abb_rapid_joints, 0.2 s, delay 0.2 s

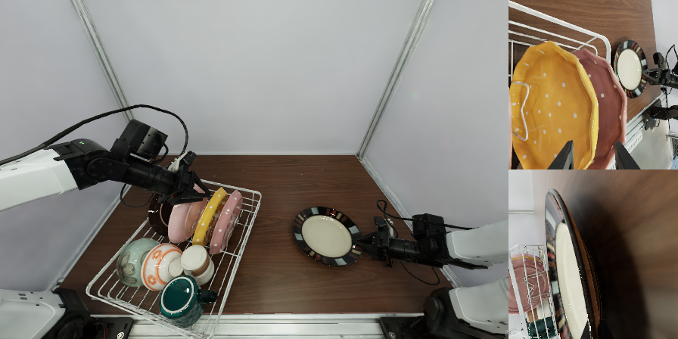R joints -19 82 13 2 -61 23, 224 -323 26, 46 76 -46, -20 -41 -89, 4. L joints -35 75 66 -40 25 -37, 249 142 219, 23 -69 -69, -20 -73 65, 31. Camera -87 6 582, 77 0 -63, 0 -100 0
T_ROB_R: MoveAbsJ [-18.7,82.5,12.9,1.7,-60.8,22.6], vmax, fine, tool0;
T_ROB_R: g_MoveTo 4.2;
T_ROB_L: MoveAbsJ [-34.8,75.4,65.8,-40.4,25.3,-37.4], vmax, fine, tool0;
T_ROB_L: g_MoveTo 31.4;

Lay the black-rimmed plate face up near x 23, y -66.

T_ROB_R: MoveAbsJ [-18.7,84.3,10.8,9.3,-61.4,26.0], vmax, fine, tool0;
T_ROB_R: g_MoveTo 24.5;
T_ROB_L: MoveAbsJ [-36.7,77.7,63.4,-34.7,24.3,-38.8], vmax, fine, tool0;
